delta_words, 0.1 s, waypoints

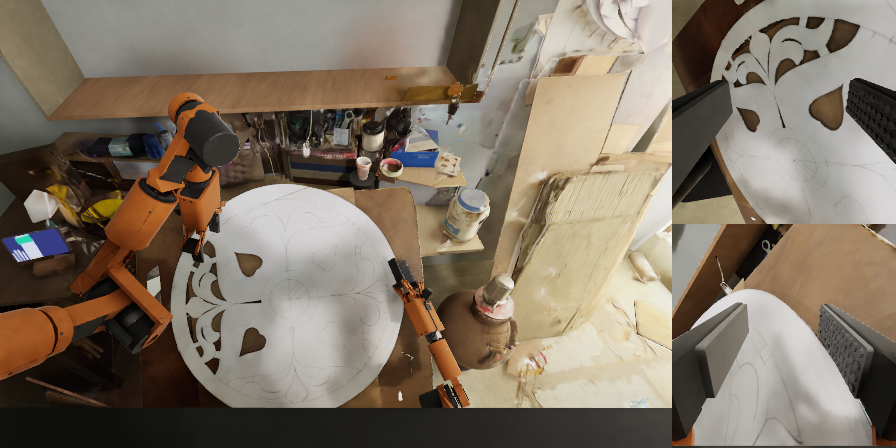R 172 709 487, -33 -18 92, 64 67 37, 48. L -273 546 422, -22 97 4, 16 -1 99, 71. Base. Camera 798, 1 75 66, 100 -1 0

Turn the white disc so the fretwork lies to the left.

R right 5 up 3 away 1 ccw 1 tipleft 2 open 5 L up 1 near 1 tipaway 0 open 2 B500500500
